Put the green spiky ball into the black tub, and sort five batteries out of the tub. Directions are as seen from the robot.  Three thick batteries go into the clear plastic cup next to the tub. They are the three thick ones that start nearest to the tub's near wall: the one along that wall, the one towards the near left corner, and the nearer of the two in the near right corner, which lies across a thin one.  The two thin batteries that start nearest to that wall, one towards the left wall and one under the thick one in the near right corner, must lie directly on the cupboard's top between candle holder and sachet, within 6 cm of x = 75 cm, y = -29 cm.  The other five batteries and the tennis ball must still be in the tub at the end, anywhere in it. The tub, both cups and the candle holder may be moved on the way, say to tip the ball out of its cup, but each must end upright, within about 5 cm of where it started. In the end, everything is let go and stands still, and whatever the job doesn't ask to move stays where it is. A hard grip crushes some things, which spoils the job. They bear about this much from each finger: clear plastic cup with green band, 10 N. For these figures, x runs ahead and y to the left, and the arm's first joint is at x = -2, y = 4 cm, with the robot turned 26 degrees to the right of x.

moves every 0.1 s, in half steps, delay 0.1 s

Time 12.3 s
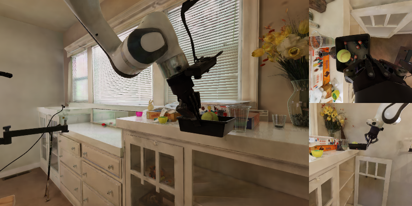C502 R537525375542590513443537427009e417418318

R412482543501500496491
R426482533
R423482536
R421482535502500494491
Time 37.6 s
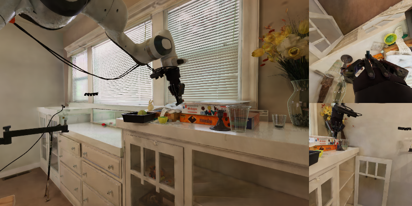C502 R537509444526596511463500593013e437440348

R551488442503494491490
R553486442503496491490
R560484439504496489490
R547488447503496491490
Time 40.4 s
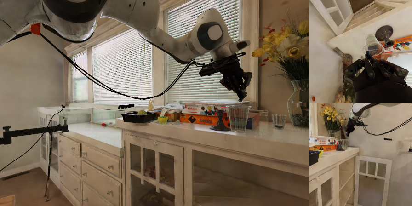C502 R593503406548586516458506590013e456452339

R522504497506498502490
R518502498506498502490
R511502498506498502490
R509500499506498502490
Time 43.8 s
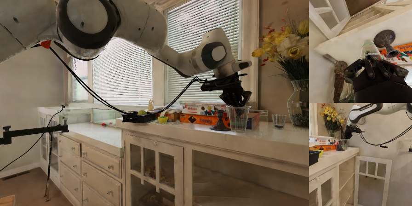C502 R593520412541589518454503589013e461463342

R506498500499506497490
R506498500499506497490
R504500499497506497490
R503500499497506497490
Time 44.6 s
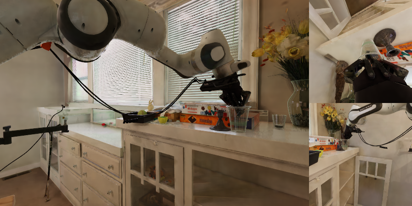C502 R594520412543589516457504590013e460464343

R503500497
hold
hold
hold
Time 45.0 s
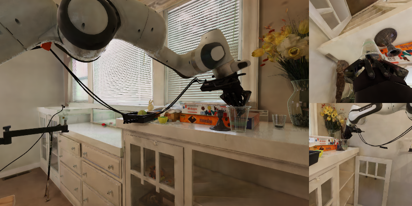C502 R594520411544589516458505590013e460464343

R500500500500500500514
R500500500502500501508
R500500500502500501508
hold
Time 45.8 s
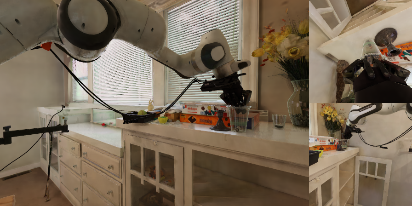C502 R594520411544588516458504591021e460464343

hold
R497500503
R497500503
R497500503
R488474498
R482448491
R468420488499498502500
R455400484497496503500
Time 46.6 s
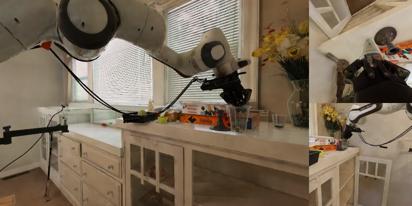C502 R594517412545588517458504591021e460463342

R429422496494486506500
R409450510488478509500
R395484526484468509500
R388506534480462508500
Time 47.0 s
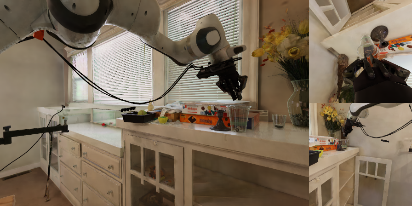C502 R589505414545587519453504588021e456455341

R390514533481462506500
R394514530481462506500
R396510529480460503500
R404508525480462501500
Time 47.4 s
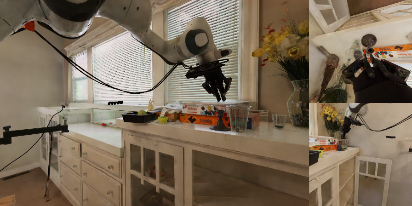C502 R574507423537590521437508577021e450447342

R403508527481460500500
R403508527481460500500
R406506526481460500500
R406506526481460500500
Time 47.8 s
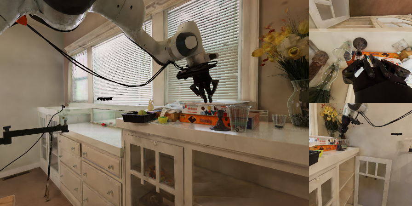C502 R564509430533592522426511566021e447444342

R406506526481460500500
R409506522481462500500
R406508524479462499500
R405508523478460501500
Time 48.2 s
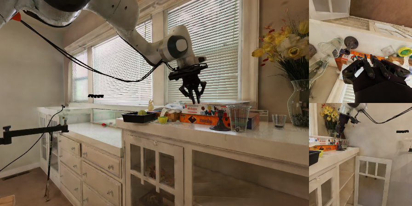C502 R550510439529593523414514549021e443441343

R408508520478462501500
R407506522478460501500
R410506521478460501500
R412506519479460499500
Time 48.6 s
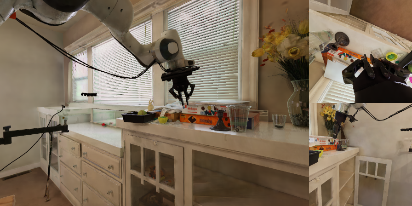C502 R538512446524595522407516532021e440439345

R412506521479460499500
R412506521479460499500
R414506520479462499500
R415506523479462499500
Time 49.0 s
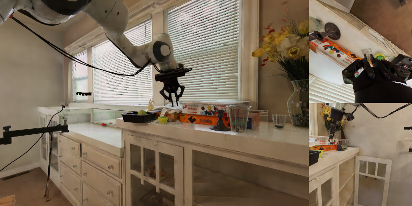C502 R526514454520596520402517513021e438439347

R415506523479460499500
R420506522481462500500
R420506527481460500500
R421506529481460500500
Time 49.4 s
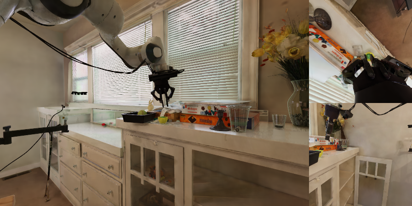C502 R513515460516597517402517495021e435439350

R427508531481460500500
R428508536481460500500
R430510541481460500500
R434510542484462498500
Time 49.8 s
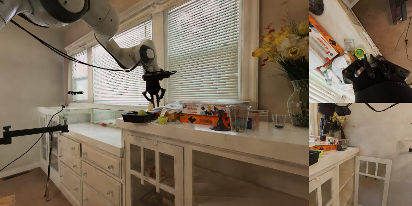C502 R502516465513598514404515479021e433440352

R433512544484460498500
R432512546484460498500
R436510543483462500500
R435510545483460500500
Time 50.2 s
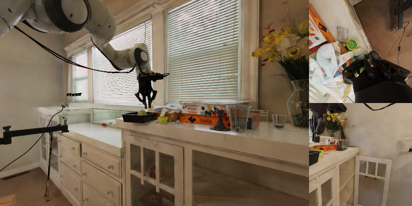C502 R488518473510599509410513459021e431443358

R434510548483460500500
R436510547484460498500
R439512546484464498500
R446512542486468497500
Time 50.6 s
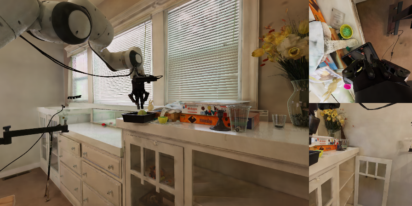C502 R477520480508600504418509443021e429449364

R457512538488474498500
R466510530490478498500
R480506520492482499500
R486506516492488497500
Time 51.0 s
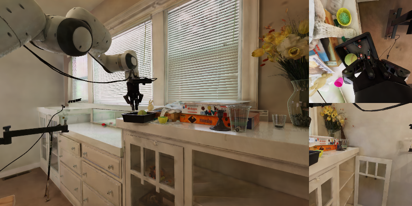C502 R470522485507600502424506435021e427454369

R489506513494490498500
R488508510494492498500
R488508509494492498500
R489506507494492498500
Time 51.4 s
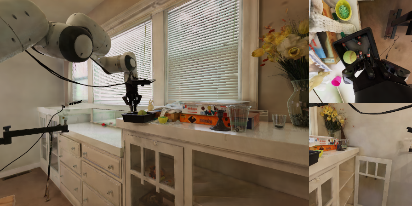C502 R467524488506600501426505433021e426457372

R489506507495494496500
R487504506493494495500
R490502503493494495500
R496500501495494496500
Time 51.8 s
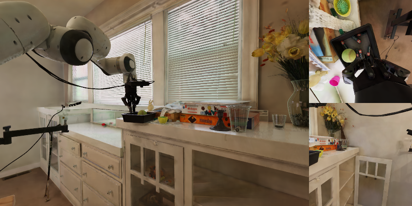C502 R465525489506600501426505433021e426459373

R501498498495496496500
R504496495495496496500
R504496495495496496500
R504496495495496496500
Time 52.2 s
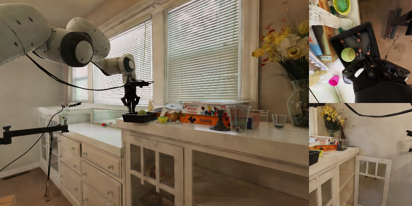C502 R465525489506600500426505432021e425460374

R501498496497496497500
hold
hold
R503500497
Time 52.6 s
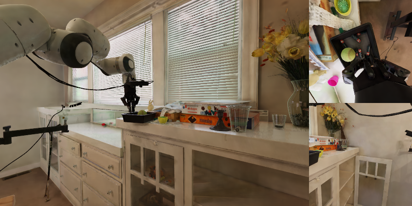C502 R465525489507600499428505431021e425460375

R503500497
hold
hold
hold
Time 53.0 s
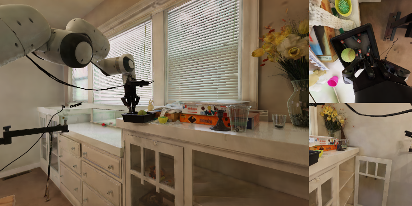C502 R465525489508600499428505431021e425461375

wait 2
R498516499497500501506
R499534497497500503506
R498546495494500504500
R498552495494500504500
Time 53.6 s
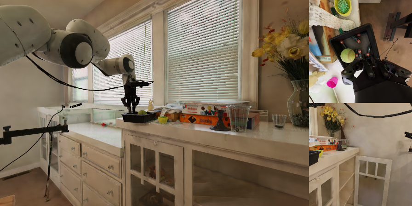C502 R465527488507600497428503431027e425461375

R497544497494500504500
R496534499
R496526501
R496520501
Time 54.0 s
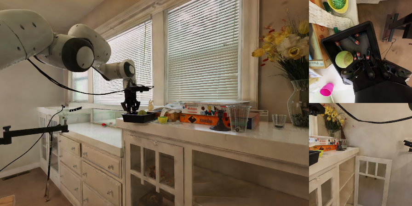C502 R465534487506600494428501431027e425464376

R497516501499502502500
R496518501e501510503
R496520501499502504500
R496516501
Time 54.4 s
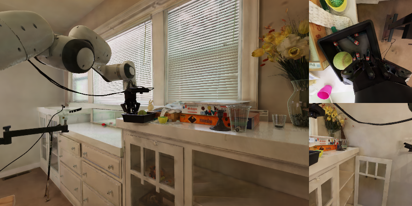C502 R465536487506600494428500431027e425465376

R496516501
R497512501
R497508503
R497506503
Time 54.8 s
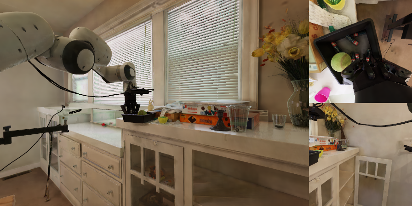C502 R464537487505600493428499431027e426465377

R497504503
R497504503
R497504503
R497504503
R497504503
R499502504
R499502504
R499502504
R499502504
hold
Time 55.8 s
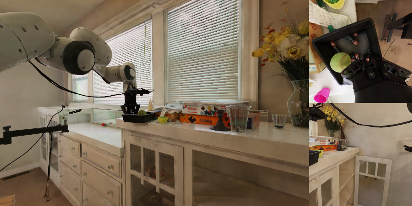C502 R464538487504600493428498431027e426466377

R499502502500500500473
R499500502500500500473
R500500500500500500476
R502498501500500500486
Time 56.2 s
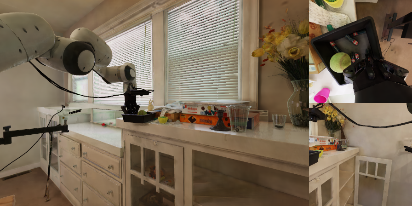C502 R464538487504600493427498431013e426466377

R502498501500500500487
R502498501500500500487
hold
hold
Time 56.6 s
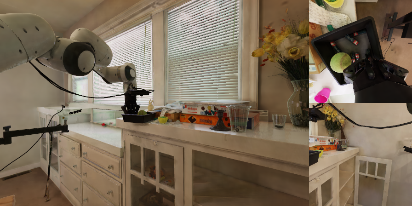C502 R464538487504600494427498431013e426466377

hold
hold
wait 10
R497470501503500499490
R495442502506500496490
